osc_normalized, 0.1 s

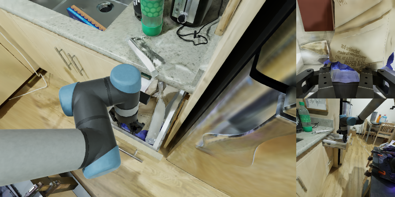R 538 -183 31, -19 -2 -98, 20 -98 -2, 41. Camera 457 -361 640, 34 29 -89, 64 -77 0

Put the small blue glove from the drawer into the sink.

[-0.002, 0.003, 0.038, 0.000, 0.000, 0.000, 1.00]
